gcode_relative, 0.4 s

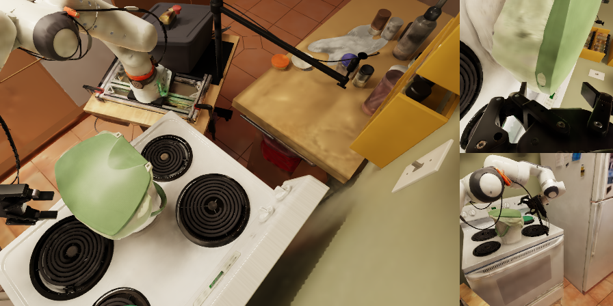R 119 -626 215, 84 35 -41, 28 36 89, 88. Camera 572 -672 826, -11 44 -89, 97 26 1

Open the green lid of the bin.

G91 G1 X1.2 Y-1.1 Z-6.8 A0.4 B-1.8 C0.2 S88.2
